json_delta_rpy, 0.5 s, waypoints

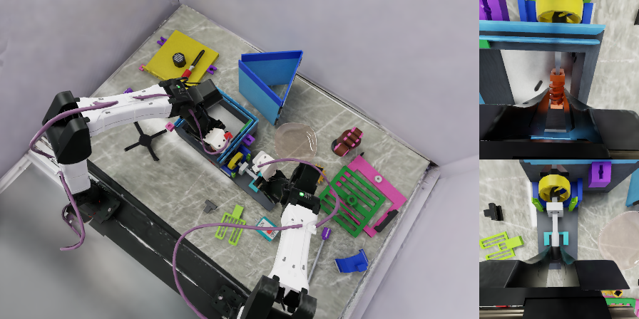R 351 -136 68, 5 70 -72, 100 -8 0, 22. L 373 102 63, -3 -44 -90, -100 7 0, 30. Camera 201 -149 883, 20 15 -97, 58 -81 0

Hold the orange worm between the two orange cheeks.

{"right": {"position": {"x": 1.2, "y": 7.0, "z": 2.9}, "rotation": {"roll": 1.4, "pitch": -0.3, "yaw": 0.7}, "grip": 0.07}, "left": {"position": {"x": -2.6, "y": 1.3, "z": -5.2}, "rotation": {"roll": 0.9, "pitch": 0.7, "yaw": 0.0}, "grip": 0.20}}
